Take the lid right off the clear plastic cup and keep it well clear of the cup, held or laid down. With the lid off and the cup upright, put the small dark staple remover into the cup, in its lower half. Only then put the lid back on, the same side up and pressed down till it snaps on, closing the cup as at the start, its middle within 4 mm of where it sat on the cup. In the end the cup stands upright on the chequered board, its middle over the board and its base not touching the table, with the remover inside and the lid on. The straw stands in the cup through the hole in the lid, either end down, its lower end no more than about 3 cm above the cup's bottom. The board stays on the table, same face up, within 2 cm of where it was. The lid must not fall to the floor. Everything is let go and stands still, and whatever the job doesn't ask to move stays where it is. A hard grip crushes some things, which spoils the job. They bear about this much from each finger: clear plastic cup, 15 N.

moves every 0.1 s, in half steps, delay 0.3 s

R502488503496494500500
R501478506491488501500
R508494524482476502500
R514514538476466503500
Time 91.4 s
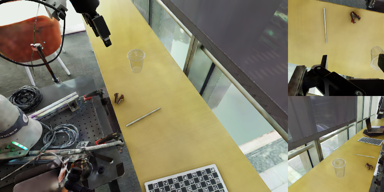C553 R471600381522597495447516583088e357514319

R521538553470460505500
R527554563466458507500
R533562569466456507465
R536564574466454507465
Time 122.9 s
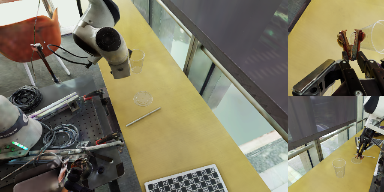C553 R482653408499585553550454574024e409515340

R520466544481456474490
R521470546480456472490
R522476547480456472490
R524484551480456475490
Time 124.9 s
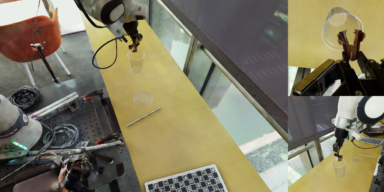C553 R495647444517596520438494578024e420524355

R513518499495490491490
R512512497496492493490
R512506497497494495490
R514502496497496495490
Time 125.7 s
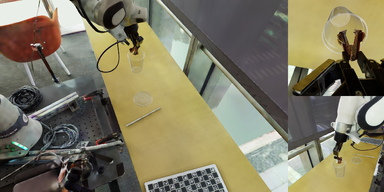C553 R496652445518596519434497575024e422526357

R505500497
hold
hold
hold
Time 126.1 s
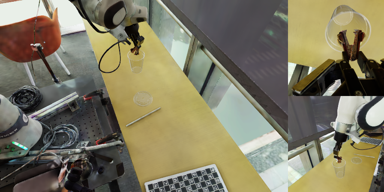C553 R497652444520596518433500574024e422526357

hold
R501518502502502499490
R501536502505502497490
R501552502507502496490
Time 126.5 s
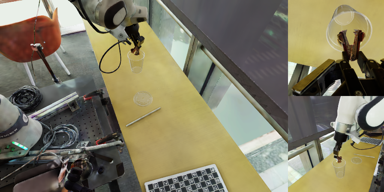C553 R497652444520596518432500574024e422526357

R499564498506502494490
R495566496504502495490
R493560497504500495490
R493538497
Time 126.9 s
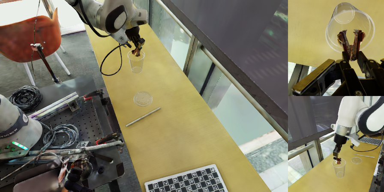C553 R498656445522595521433500574024e424528359

R495530496
R497526495
R497518495
R497518495
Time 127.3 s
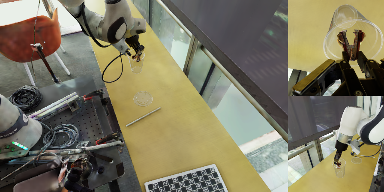C553 R498665445525594522433500574024e427533363

R497518495
R498518497
R498518497
R499518498
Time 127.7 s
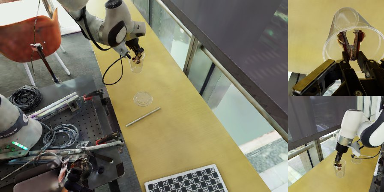C553 R498668445525594523433500574024e428534364

R501518497
R502514499
R502508499
hold
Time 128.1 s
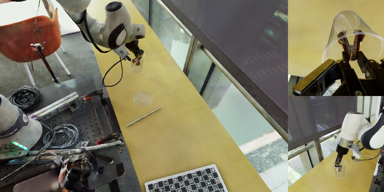C553 R498671445525594523433500574024e429536365

hold
hold
R502498499502502499514
R502498499502502499506
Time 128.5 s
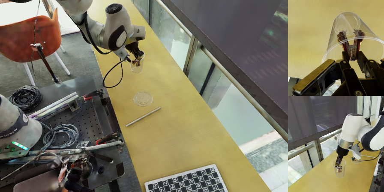C553 R498673445525594523433500574024e429536366

R499500498500502500506
hold
hold
hold
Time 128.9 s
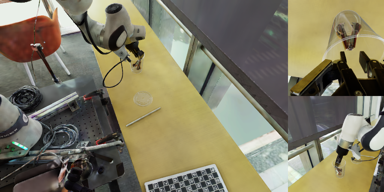C553 R498672445525594523433500574030e429536366

hold
hold
hold
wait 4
R502498496
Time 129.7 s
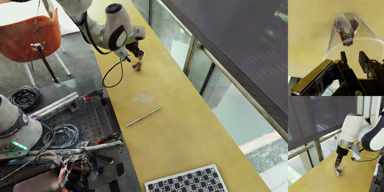C553 R498672445525594523434500575029e429536366

R502498496
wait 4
R500480500
R500464500
R499446498
R499434498
R495418496492492503500
R491408494486484504500
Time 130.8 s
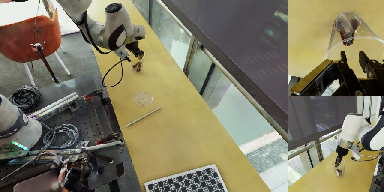C553 R498671445526594523434500575029e428536366

R490404487477476505500
R493402481473470505500
R495418461469466507500
R493436443468462508500
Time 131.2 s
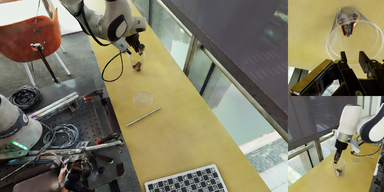C553 R499661444525595519432503573029e425531362

R493460424466460509524
R492476415464458510524
R494486440475468509520
R494496438474468507511
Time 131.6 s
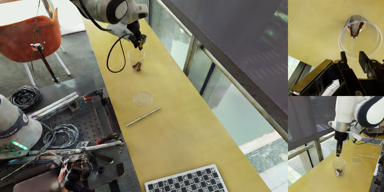C553 R498650437521598506421513561031e421525357

R495502430471464506500
R495502447477470505500
R495508439475468506500
R495516430471464506500
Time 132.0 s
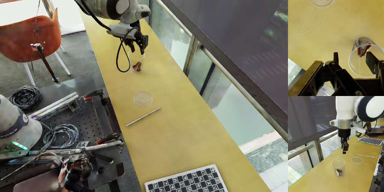C553 R498649426517598493413518546053e419523354

R496530420466460507500
R495540416465458508500
R496532444474468507500
R497540450475468509500
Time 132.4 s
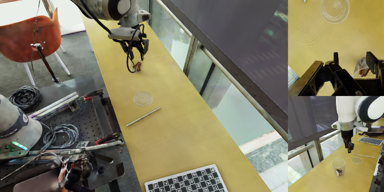C553 R498651415516597481407521530053e420523353

R499548449472464508500
R500540462478470506500
R498550459475470509500
R498556454472466508500
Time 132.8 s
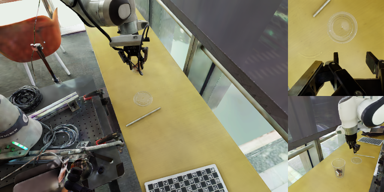C553 R497656404518593469403522512053e421524354

R500546465476472508500
R499554461474470507500
R500558455470466509500
R502548466476470508500
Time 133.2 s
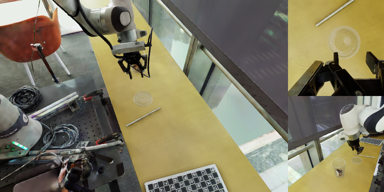C553 R497663396520589459402520496053e423526356

R498554471476472508500
R500552477479476508500
R501552478481476507500
R502544487484480505500
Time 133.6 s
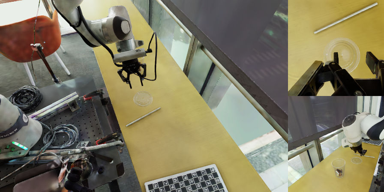C553 R497671388524583450403517481053e426530358

R502540496487484506500
R502534503490488504500
R505530509493490504500
R507528512495490503500
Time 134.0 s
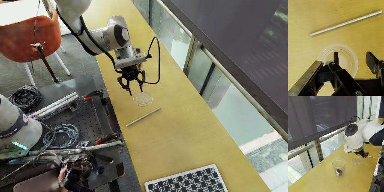C553 R497677384527579445405512471053e429533361

R509526511495492503500
R509526511495492503500
R509528511494492501500
R508526514494492501500
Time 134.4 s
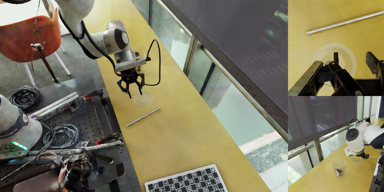C553 R496681383528578444406510467053e430536363

R507520515497494502500
R507514515
R508508514
R507506512
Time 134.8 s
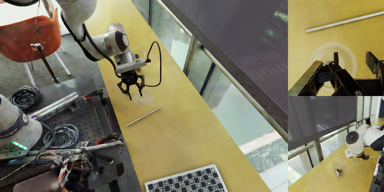C553 R496684382529577443407509465053e432537364

R507506512
R505506511
R503506508
R502504503
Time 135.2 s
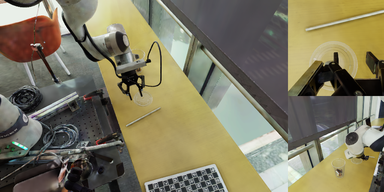C553 R497684383529577443407509464053e432538365

hold
hold
hold
hold
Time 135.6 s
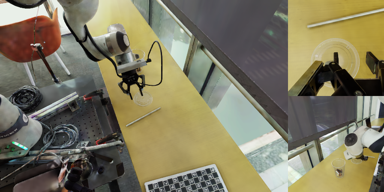C553 R497685384530576443408509463053e432539366

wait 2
R501506497
R503514493
R503516493
R504522495
R504524500
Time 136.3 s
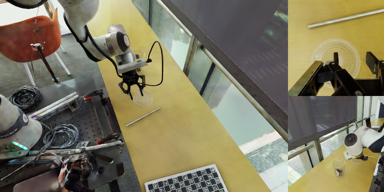C553 R498685384530576443408508463053e433540366

R505526504
R505522504
R506518506
R506512506
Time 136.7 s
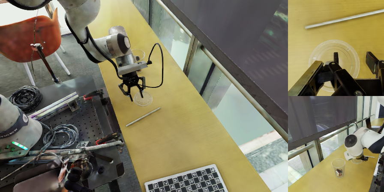C553 R497687382529576442407507463053e433541367

R506510506
R504508507
R503508505
R503508505
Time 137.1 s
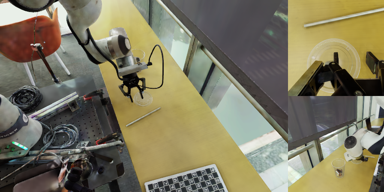C553 R498689382529576442407507463053e434542367

R502508503
R501506502
hold
hold
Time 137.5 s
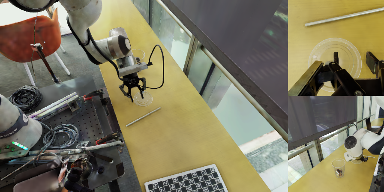C553 R498689383529576442408507462053e434542367

hold
hold
R500500500
R500502500
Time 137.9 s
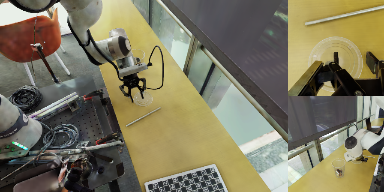C553 R498690383530577443408508463053e435543367

R500506500
R500508500
R500510500
R500510500
R500508500
R501504502
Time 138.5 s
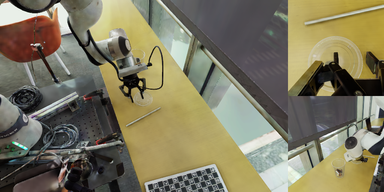C553 R498690383530577443407508463053e435543367

hold
hold
hold
hold
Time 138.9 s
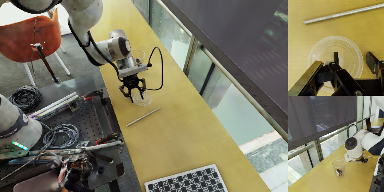C553 R498691383530577443407508463053e435543368

hold
R499502498500500500460
R499502498500500500460
R499502498500500500460
R497504499498500501460
R497504499498500501460
R497504499498500501460
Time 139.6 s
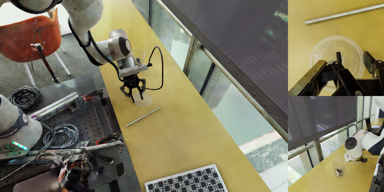C553 R498691383530577443407509463044e435543368

R497504499
R497504499
R497504499
R497504499
R497482499
R497460499
R496428512
R493396523
R487362543
R481340557
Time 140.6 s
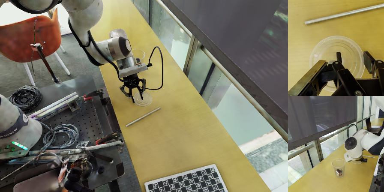C553 R498691383530577443407509463044e434543367

R476330564
R477368542
R476372541
R475376544
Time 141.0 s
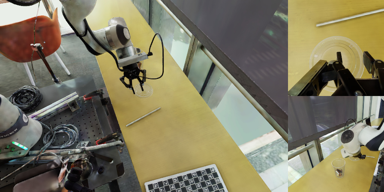C553 R499677390531576443408510463043e430537366

R473366559499500506490
R470370584
R466378601
R464420602497500507490
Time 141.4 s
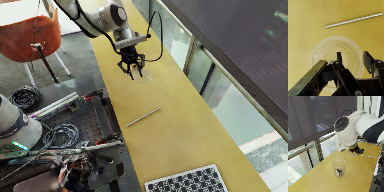C553 R497662399532576443408511463043e424531365

R467460595497500507490
R472494588495502508490
R477518580496502509490
R481526573497504507490
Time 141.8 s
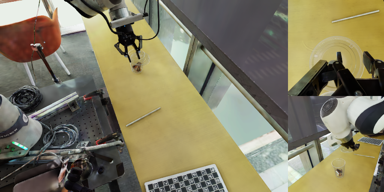C553 R494647414533576444408512462043e420530367

R483522564497504507490
R484512554499506506490
R485498537499506506490
R486494530499508503490
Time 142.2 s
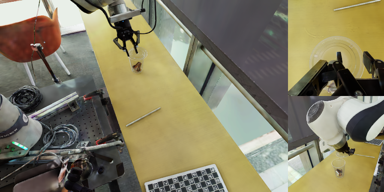C553 R491651426533576444409511460043e421536373

R487490525499508503490
R483490522499506503490
R482492520500506504490
R481490519500506504490
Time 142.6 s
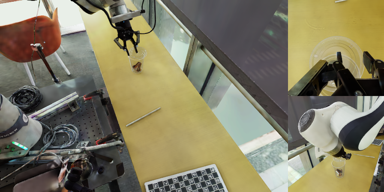C553 R491655432533576444409510460043e423542378

R483490518499506503490
R483488518499506503490
R483488515498506504490
R485484509498506504490
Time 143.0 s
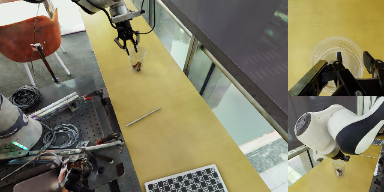C553 R491657435533576444409510460043e423544380

R484482505499506503490
R485478502499506503490
R486476500499506503490
R486476500499506503490
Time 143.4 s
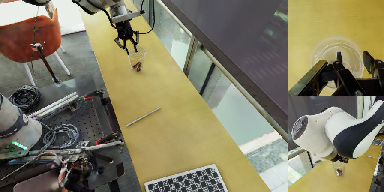C553 R490659437533576444409510460043e424546382

R486476500499506503490
R487478501
R490482499
R493488497
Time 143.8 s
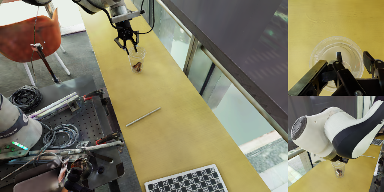C553 R490658437532576443408510461043e424546382

R497492495
R500494496
R500498496
R500500496
